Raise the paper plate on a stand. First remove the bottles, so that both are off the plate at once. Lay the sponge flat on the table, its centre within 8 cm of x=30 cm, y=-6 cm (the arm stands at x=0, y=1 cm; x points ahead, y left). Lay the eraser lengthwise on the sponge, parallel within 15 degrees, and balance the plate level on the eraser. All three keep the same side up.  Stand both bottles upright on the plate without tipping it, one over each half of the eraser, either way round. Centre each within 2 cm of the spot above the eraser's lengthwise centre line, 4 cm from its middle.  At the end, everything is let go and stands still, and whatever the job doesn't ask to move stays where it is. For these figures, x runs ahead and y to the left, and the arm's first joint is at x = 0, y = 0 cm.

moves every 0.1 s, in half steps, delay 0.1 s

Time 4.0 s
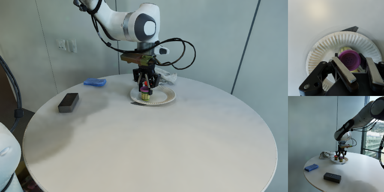C526 R505578417499600497422501562052e445469325

R506484494506496498460
R506462492506496498460
R509444468504496499460
R512432448
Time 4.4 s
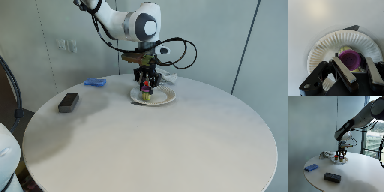C526 R506577418500600498421501562052e445469324

R517436403
R522446366
R523466347
R519482342
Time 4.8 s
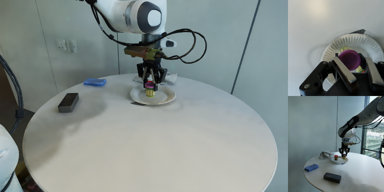C526 R511569408500600500421500562052e442466316

R511502363
R506518388497496497490
R499528427499494496490
R499532456498494494490
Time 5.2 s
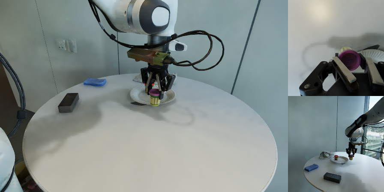C526 R514570389498600500422498563052e439464306

R499520477500494494490
R502508487500494494490
R505498490500496494490
R506494492500496494490
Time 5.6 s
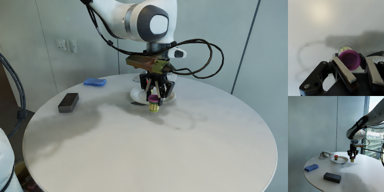C526 R513574386497600500422498562052e438463305

R505494490498496494490
R505494490498496494490
R503494491498496494490
R502494493
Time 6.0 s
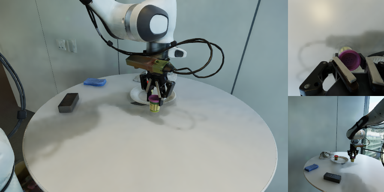C526 R514574385499600499421500561052e438463304

R499496496
hold
hold
hold
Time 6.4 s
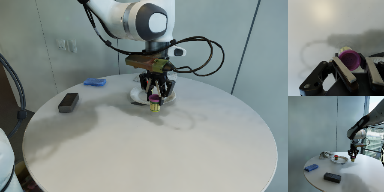C526 R514573385500600499420501560052e437463303

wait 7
R505518503
R508534506
R508542506
R506544505
R503532503501502502518
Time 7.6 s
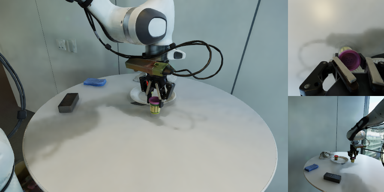C526 R514576385501600499420501560052e438463305

R503520503501502502518
R501508502501502502518
R499504502501502502512
R499476502
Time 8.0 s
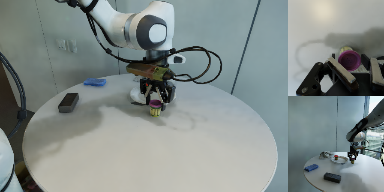C526 R515579385501600499420502560068e439464306

R499448502
R498428513
R493416519
R485424561
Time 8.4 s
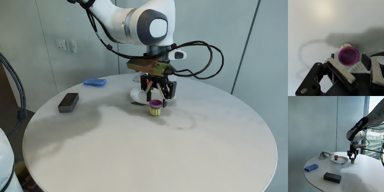C526 R516574387502600500420501560070e439464305

R480438598
R473462640497502505509
R470484670496502507509
R474504683494502508513
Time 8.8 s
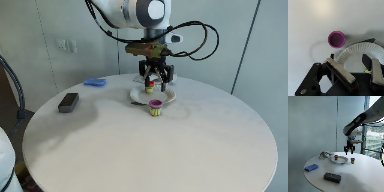C526 R514564399504600502420502560076e439464309

R480516688494502508506
R486526669494504508507
R489528650494504508500
R493532607494504508500
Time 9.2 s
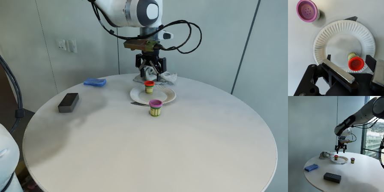C526 R510565424504600502420502560086e445469324

R495530575494504508500
R496520541494504508500
R494508521496502507500
R491500511496502507500
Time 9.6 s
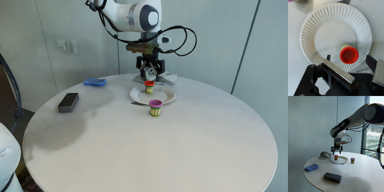C526 R511570435503600501420502560087e449474334

R487496506496502507500
R487496504496502507500
R487498504496502507500
R491500505497502505500
